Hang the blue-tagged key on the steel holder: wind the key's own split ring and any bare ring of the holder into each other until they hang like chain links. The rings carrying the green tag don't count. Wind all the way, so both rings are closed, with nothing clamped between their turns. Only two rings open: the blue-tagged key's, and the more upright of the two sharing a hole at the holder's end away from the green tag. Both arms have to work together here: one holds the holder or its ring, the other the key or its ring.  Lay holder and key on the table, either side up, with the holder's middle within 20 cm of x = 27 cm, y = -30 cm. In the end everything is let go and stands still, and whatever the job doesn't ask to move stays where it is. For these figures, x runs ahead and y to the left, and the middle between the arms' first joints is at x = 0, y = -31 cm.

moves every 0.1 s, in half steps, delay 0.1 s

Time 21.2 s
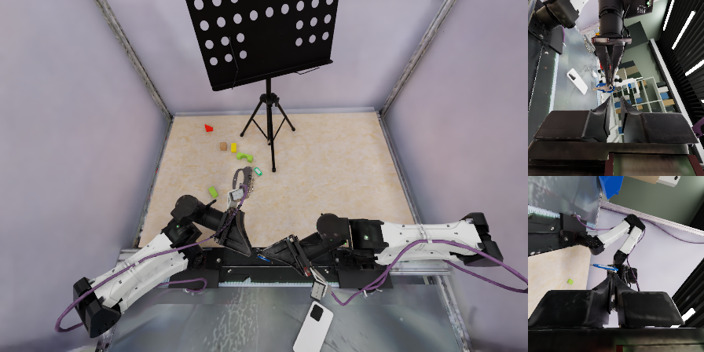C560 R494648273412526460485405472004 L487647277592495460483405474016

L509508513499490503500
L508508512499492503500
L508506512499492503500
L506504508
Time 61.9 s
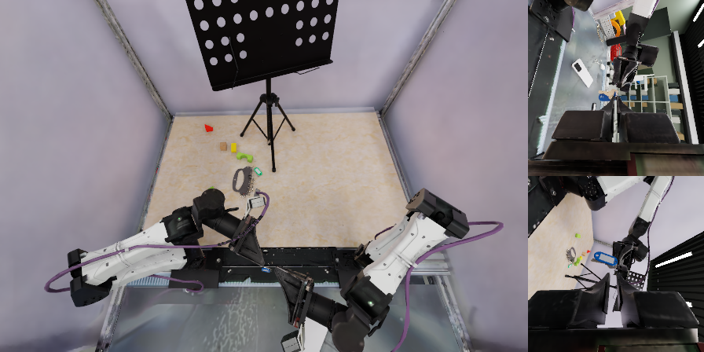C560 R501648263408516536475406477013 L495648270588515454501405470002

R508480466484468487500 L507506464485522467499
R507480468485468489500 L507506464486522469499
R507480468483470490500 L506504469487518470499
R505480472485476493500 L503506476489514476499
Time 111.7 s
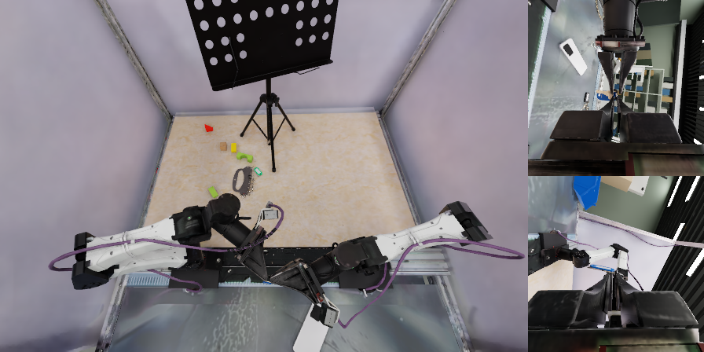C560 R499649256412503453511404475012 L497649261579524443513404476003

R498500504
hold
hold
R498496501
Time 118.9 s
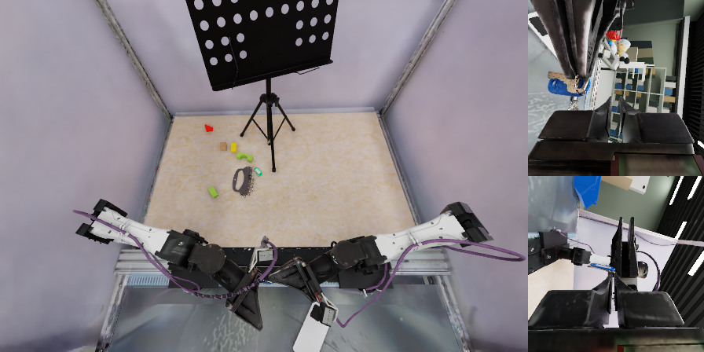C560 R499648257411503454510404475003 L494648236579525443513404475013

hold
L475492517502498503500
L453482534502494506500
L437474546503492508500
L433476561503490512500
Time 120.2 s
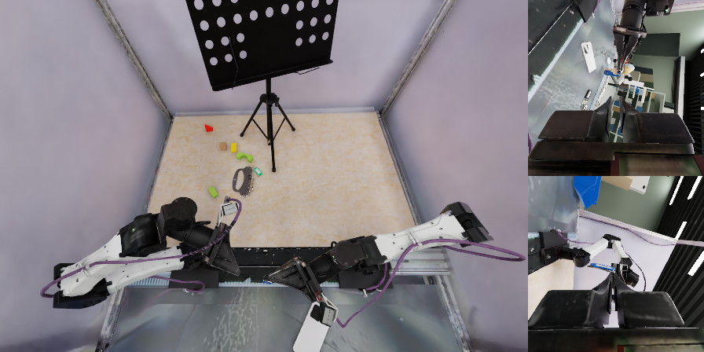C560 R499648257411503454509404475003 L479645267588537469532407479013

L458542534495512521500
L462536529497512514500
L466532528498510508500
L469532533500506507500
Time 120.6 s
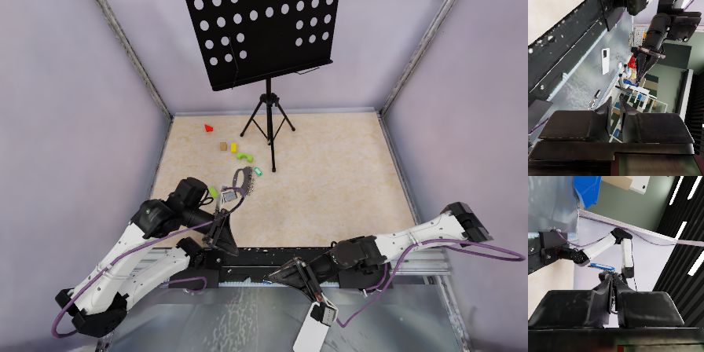C560 R499648257411503454510404475003 L475654278583549473546413483013

L476532539500502507500
L480532538499500506500
L482540541498496508500
L483550546498494511500
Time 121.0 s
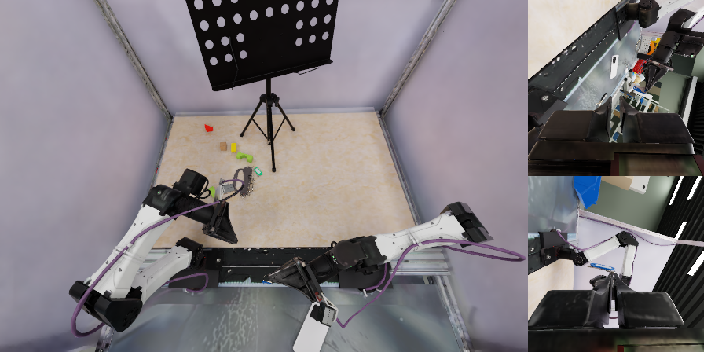C560 R499648257411503454509404475003 L473661289581554478552416484013

L483560546496492515500
L485564552499490516500
L487568555499488516500
L487566555499488516500
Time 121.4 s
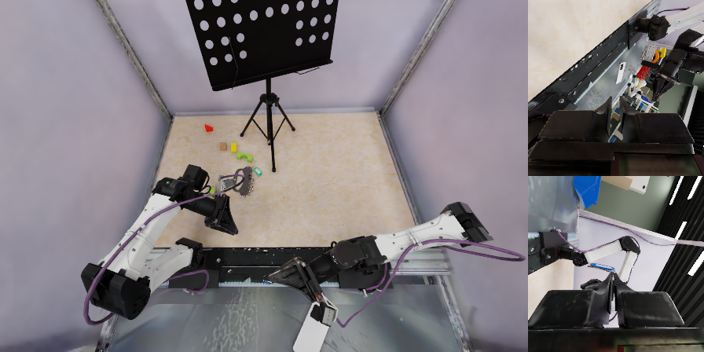C560 R499648257411503454509404475003 L471670298578560482559420488013

L489570558499486516500
L489570561499486516500
L490568560497484517500
L491568562497484517500
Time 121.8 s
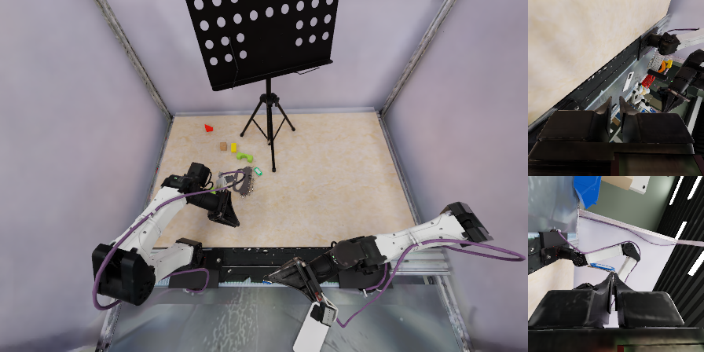C560 R499648257411503454509404475003 L470681307574566488565425490013

L493568561496482515500
L492564556495484513500
L494548541495486511500
L494540533496488508500
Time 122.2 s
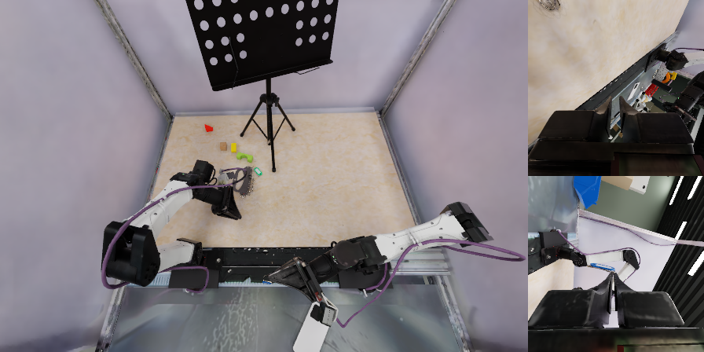C560 R499648257411503454509404475003 L469689315571570493570429494013

L494534526496490508500
L493534522493490507500
L492532517490490507500
L493528512490492507500
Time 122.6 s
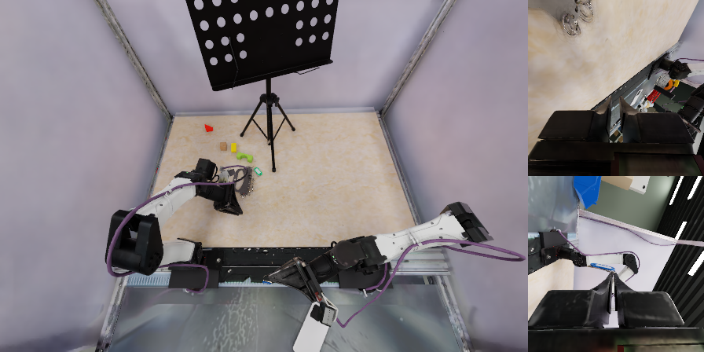C560 R499648257411503454509404475003 L469694321569573497573431494013

L493524507489492505500
L493522505489492505500
L494520502491494504500
L494520502491494504500
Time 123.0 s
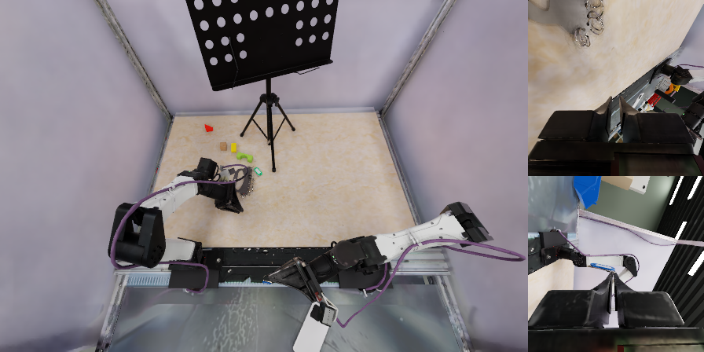C560 R499648257411503454509404475003 L469697324567574500574433496013

L493518500488494503500
L494516495488496503500
L493510490487496502500
L494506487488496501500
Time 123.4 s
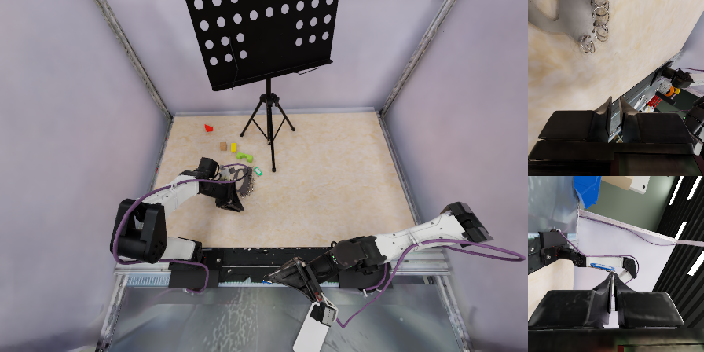C560 R499648257411503454509404475003 L469699326566575501575434497013

L494504487488496501500
L494504487488496501500
L494504485488498501500
L496504483488500501500
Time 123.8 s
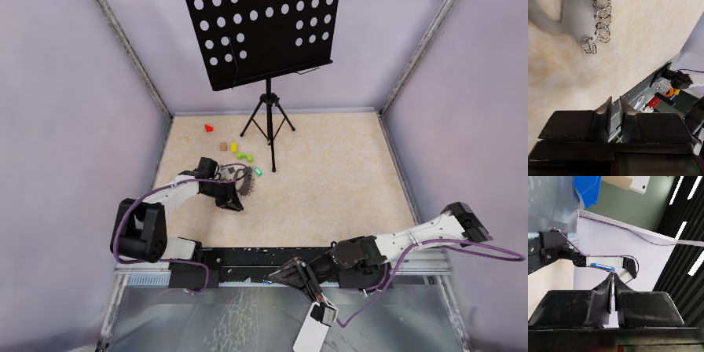C560 R499648257411503454509404475003 L469699326566575501575434498013

L497502485491500501500
L499500488493500500500
L500498493
hold
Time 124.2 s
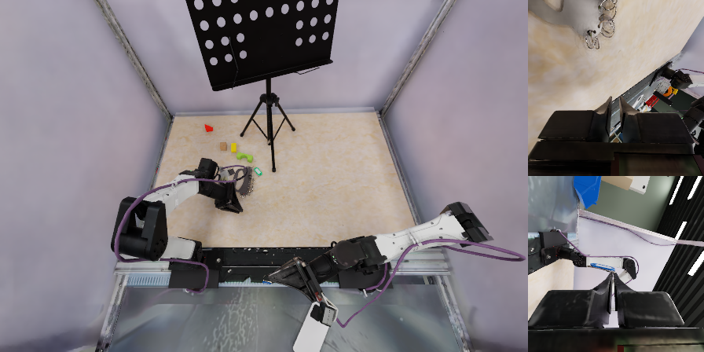C560 R499648257411503454509404475003 L468700324565576498576435501013

hold
hold
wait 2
L499500513507488503500
L497502524513476505500
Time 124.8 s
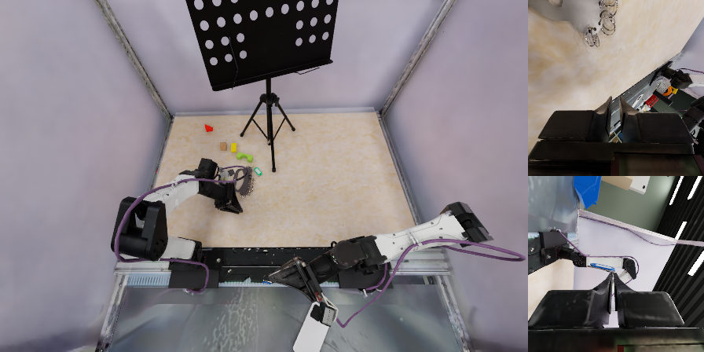C560 R499648257411503454509404475003 L468700324565576497576435502013

L495502535521466510500
L492498552530460511500
L492496563533456513500
L490498567532454515500
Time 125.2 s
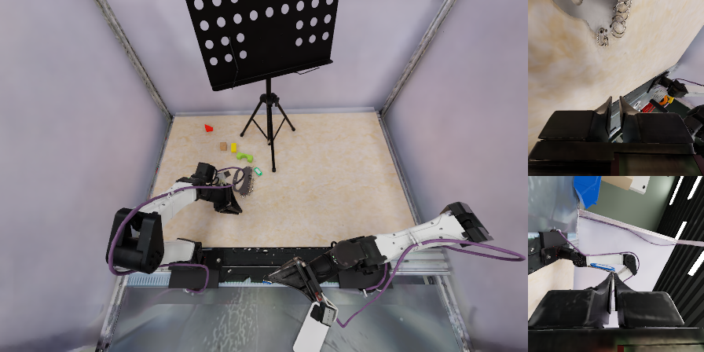C560 R499648257411503454509404475003 L467701325562578509577437511013

L492500566531454517500
L493498568533454516500
L493496568535452515500
L490492570535450515500
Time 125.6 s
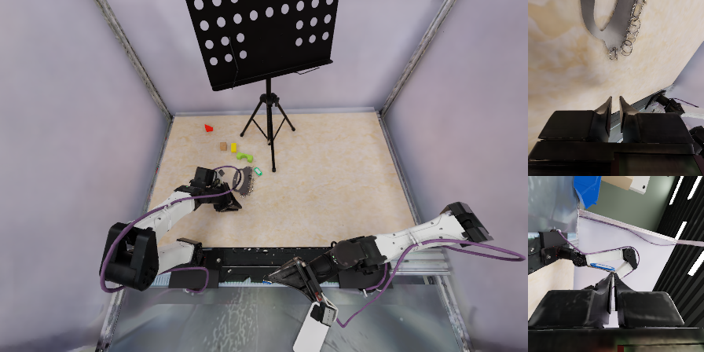C560 R499648257411503454509404475003 L466703330551581529578442522013

L489490573537450516500
L489486576537450516500
L495492571532462512500
L499496566526472506500
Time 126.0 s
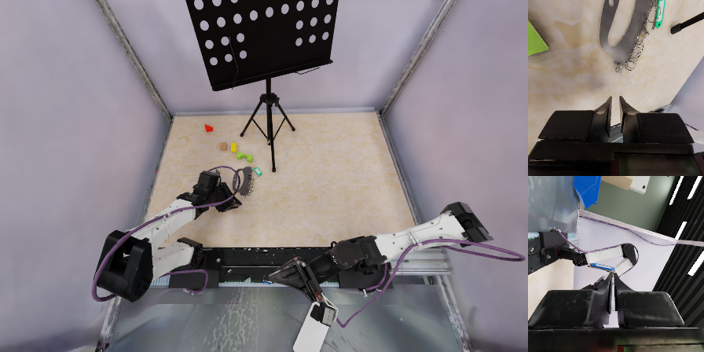C560 R499648257411503454509404475003 L465705334538581545578446532013

L503496561522482504500
L506498547518488502500
L508496540516494501500
L510496539517496500500
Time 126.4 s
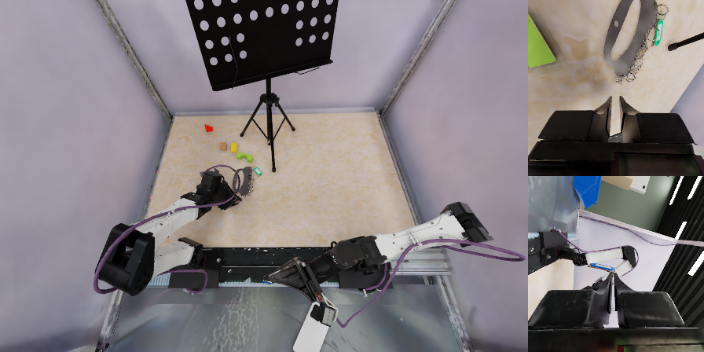C560 R499648257411503454509404475003 L465707338534580549576446535013

L512498538516496501500
L512500538516496501500
L512496538516498501500
L509492535516498501500
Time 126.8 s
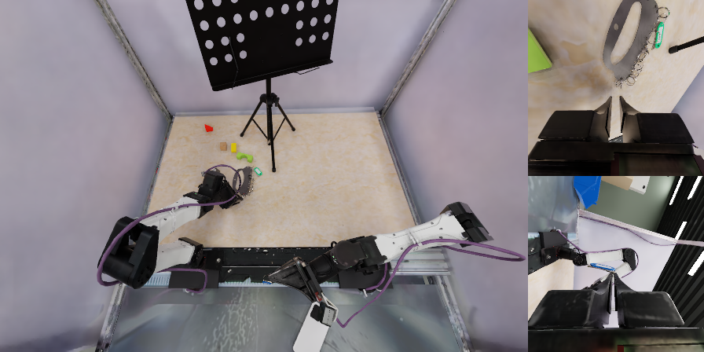C560 R499648257411503454509404475003 L465709340534580549576446535013

L509488530516498501500
L508484529517498500500
L506484527516498501500
L505486525516498501500
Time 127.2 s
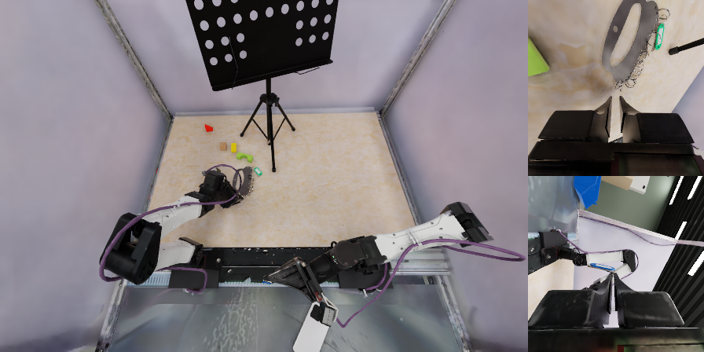C560 R499648257411503454509404475003 L466709340534580550576446535013

L505486525514498503500
L505488521513498501500
L503490515510498500500
L501494512506498501500
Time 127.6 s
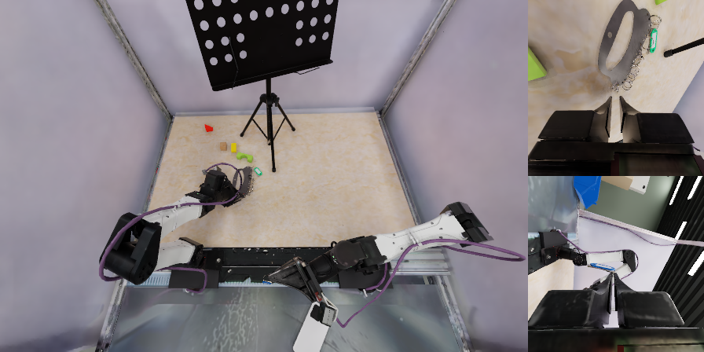C560 R499648257411503454509404475003 L466708343533577554576444532013

L501498504
hold
hold
hold
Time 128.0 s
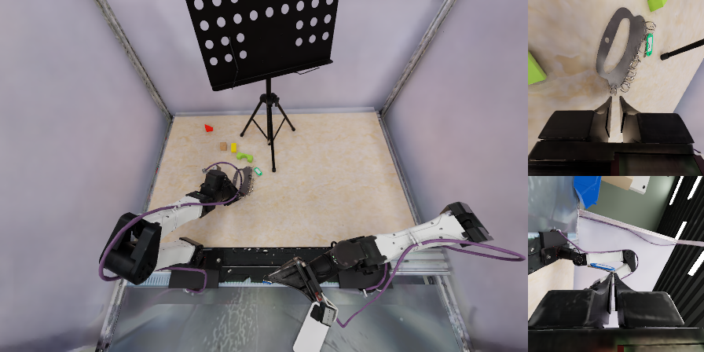C560 R499648257411503454509404475003 L466707344533576556576444532013

hold
L500502500
L501504502
L503506505
L505508507
L507504510
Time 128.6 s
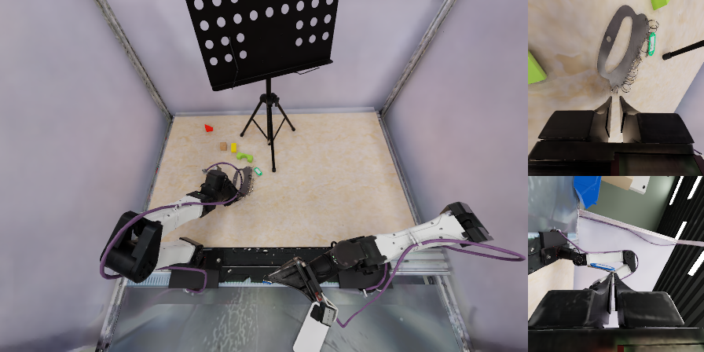C560 R499648257411503454509404475003 L466709344532577555577445533013

L508502512
L509500513
L509498513
L506498513
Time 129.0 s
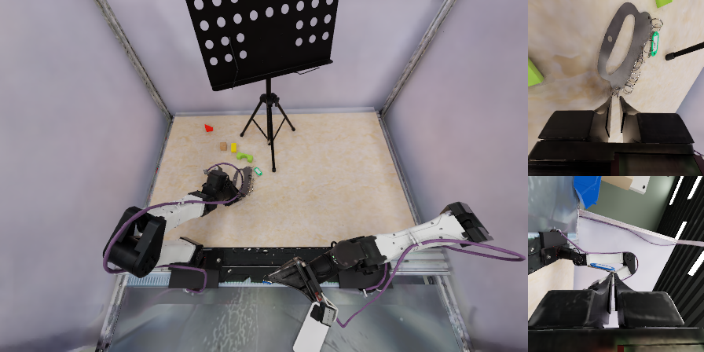C560 R499648257411503454509404475003 L467710344532578554577445533013

L506496513
L505494511
L505494511
L504492509
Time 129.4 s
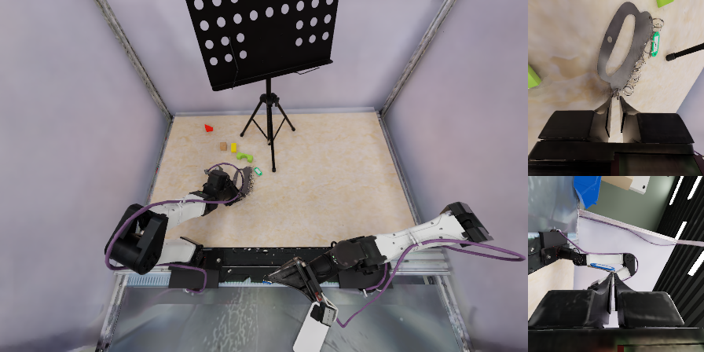C560 R499648257411503454509404475003 L467711345532578554577445533013

L504492509
L503492508
L503492508
L503494508
L503494508
L503494508
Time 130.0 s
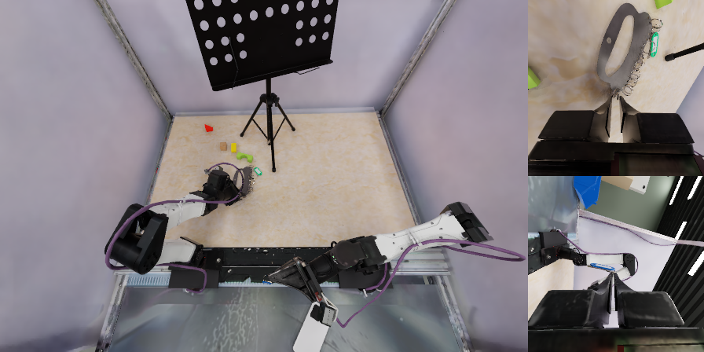C560 R499648257411503454509404475003 L467711345533577555577445533013

L503494505
L503494505
L502494503
L502496503
hold
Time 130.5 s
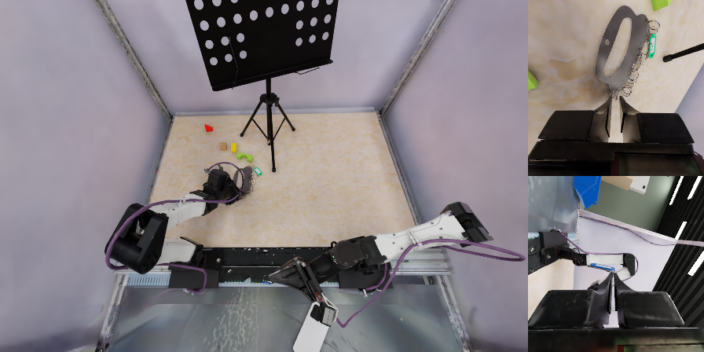C560 R499648257411503454509404475003 L468710346533577555576444532013

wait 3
L502500499
L506500501
L506500501
L504502502
hold
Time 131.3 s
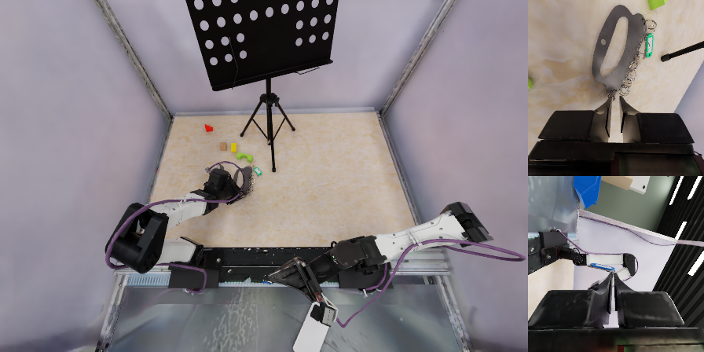C560 R499648257411503454509404475003 L469710346533577555576444532013

hold
hold
hold
hold
L501500502500500500488
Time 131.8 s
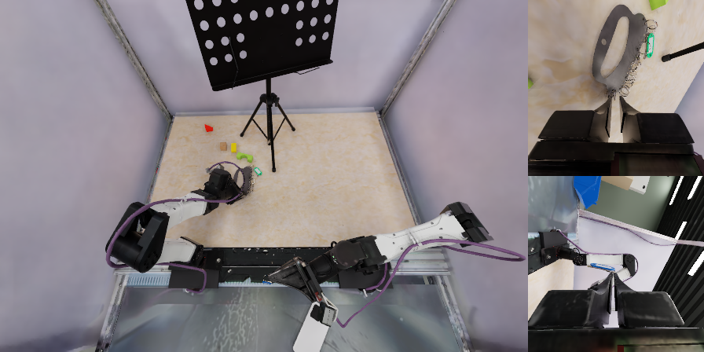C560 R499648257411503454509404475003 L469710346533577555576444532013

L501500502500500500488
L501500502500500500493
hold
hold
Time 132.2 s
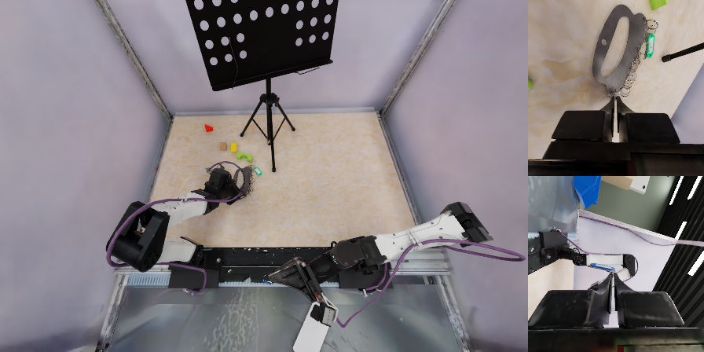C560 R499648257411503454509404475003 L469710346533577555577444532002

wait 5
L500492500
L501484497
L499470496
L499460491
L497456488506512501499
L495458486514526503499
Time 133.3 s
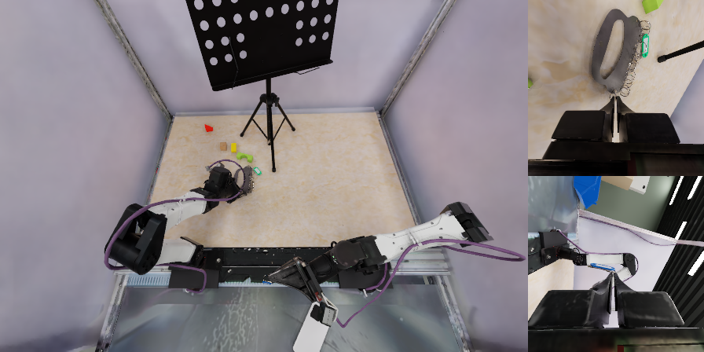C560 R499648257411503454509404475003 L470705347533576556576443531002

L495466482516538506499
L494470480520546508499
L494468477521550510499
L497464478523554509499
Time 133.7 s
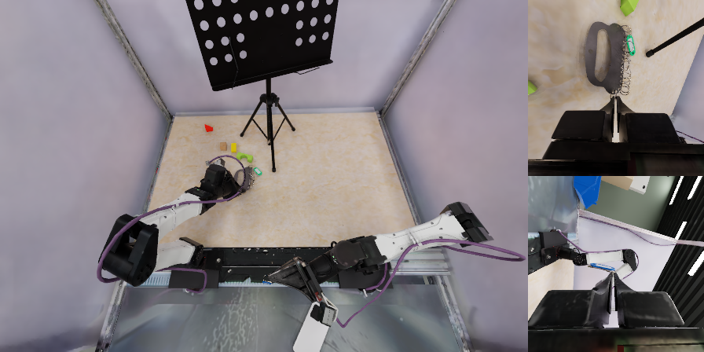C560 R499648257411503454509404475003 L469700347540571558581443513002

L501456473523556509499
L504448473523556509499
R501494497502494499498 L507436471525556507499
R501490494502488499498 L507428468526556506499
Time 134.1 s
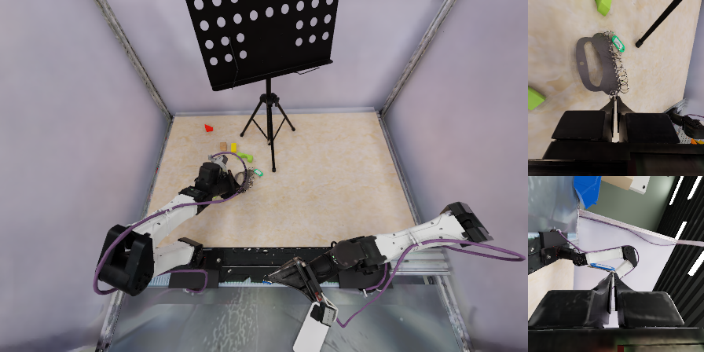C560 R499648257411503454510404475003 L470695346549567556583446492002

R502484489502482499498 L507420464528554505499
R503478486502478499498 L508416458528552502499
R502470482500476500498 L510412454530550501499
R503464479500474500498 L512410450530548499499
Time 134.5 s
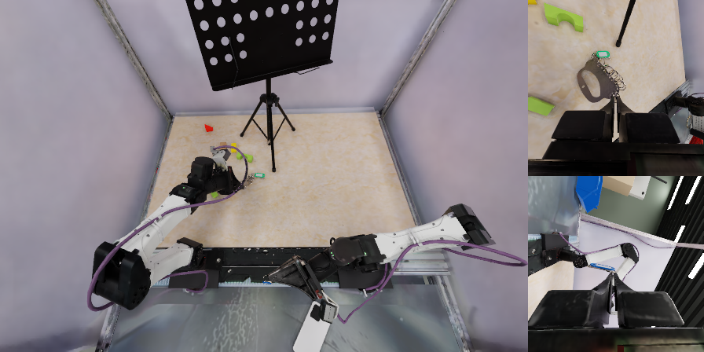C560 R499648257414504449510404475003 L471682344560560554580450466002

R504472481500478500498 L508434456522538500499
R504476481502478499498 L510434454522538500499
R504478481502478499498 L510432452522538500499
R501478484501480497498 L511440456519534499499
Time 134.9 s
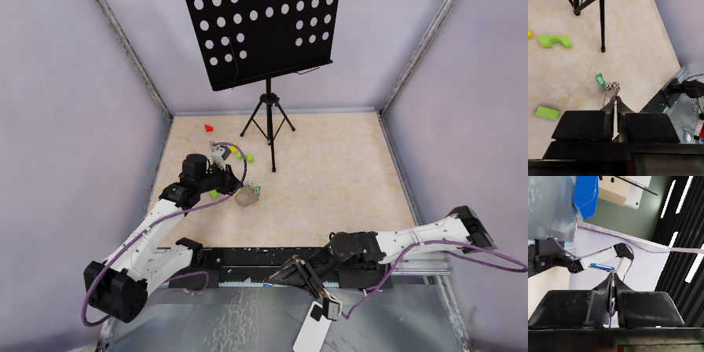C560 R499645255419504441513404476003 L473670339569553550572456446002

R503474486500480500498 L513428452525536497499
R504474485500478500498 L517426447525540497499
R505478487500482500498 L515442451521536498499
R506476484501480497498 L521438442521542495499
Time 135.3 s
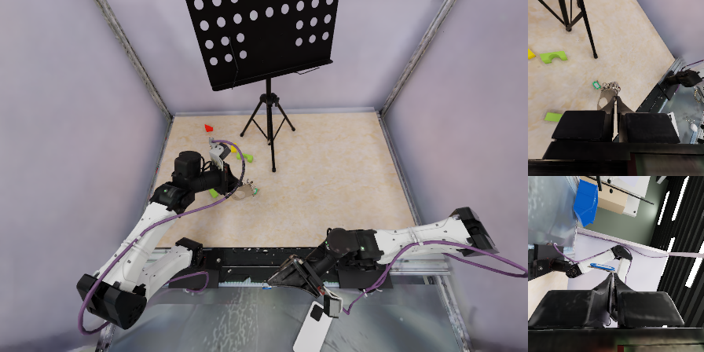C560 R498643254424504436514404477003 L474659336575546547565463433002

R505472482501478497498 L522440434520546494499
R505470482501476497498 L526436421520552491499
R505472482501474497498 L529432415524556489499
R507482485501480497498 L529438408525558487499
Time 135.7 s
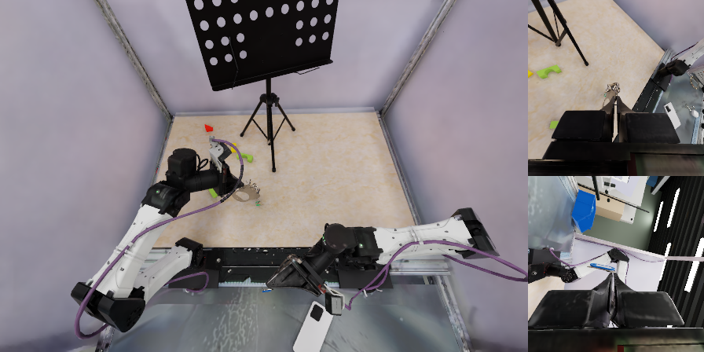C560 R498640253429504429516404478003 L477651330583541537551468420002

R507488488501484497498 L529448405525560487499
R509490492499490498498 L528456403524560489499
R505488494499494498498 L525460403524560489499
R503488498 L523466402524560489499
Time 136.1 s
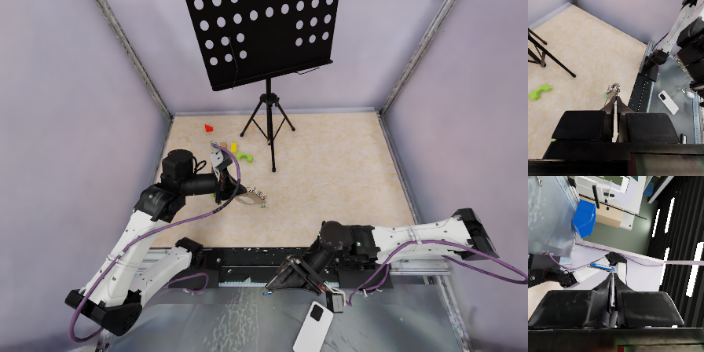C560 R499640252433505426516404478003 L481644319592534521530476407002

R503488498 L520470402524558489499
R503490498 L518474403519560489499
R502494499 L515478402513562491499
L513482406509562492499
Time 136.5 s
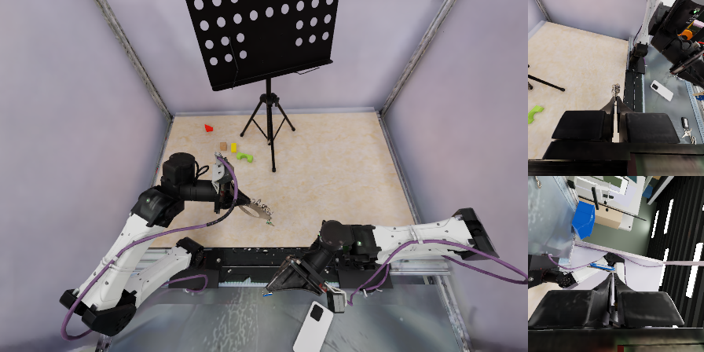C560 R499639251434505425516404479003 L485640308596529501506485401002

L510488406506562491499
L509494404504562492499
L508498405503562493499
L506496406503562493499
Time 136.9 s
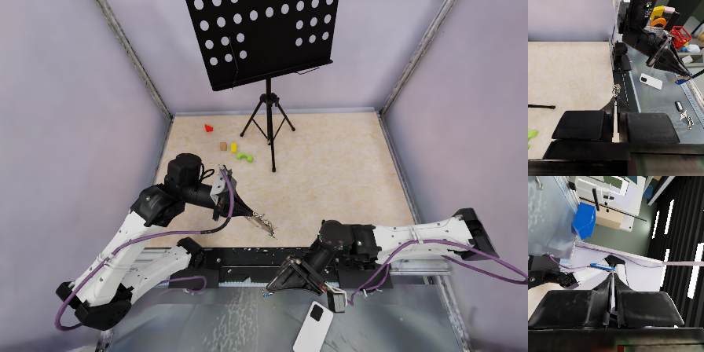C560 R499639251434506425516404479003 L488639298593528478480491403002

L504496407502562492499
L502496407500562493499
L500498408500562493499
L497494407497562492499
